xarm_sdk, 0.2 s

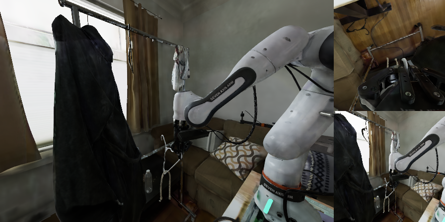R 351 258 509, 4 -2 -100, 26 97 -1, 6. Camera -32 646 862, 78 -60 -19, -61 -79 0
arm.set_servo_cartesian([351.1, 257.9, 508.7, -179.7, 2.4, 164.8])
arm.set_gripper_position(55)

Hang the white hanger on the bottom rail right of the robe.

arm.set_servo_cartesian([367.9, 248.0, 464.6, -179.8, 5.0, 163.8])
arm.set_gripper_position(0)
